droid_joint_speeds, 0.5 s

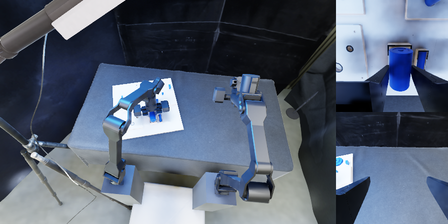R joints 1 71 74 -44 0 1, 357 -246 286, 77 2 -64, 1 -100 -2, 86. L joints -20 112 83 -61 0 -36, 340 124 53, 0 0 -100, 27 -96 0, 29. Camera -168 7 952, 51 3 -86, 8 -100 2

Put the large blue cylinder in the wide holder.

[0.00, 0.00, 0.00, 0.00, 0.00, 0.00, 0.00, 0.00, 0.03, -0.07, 0.10, 0.00, 0.00, 1.00]
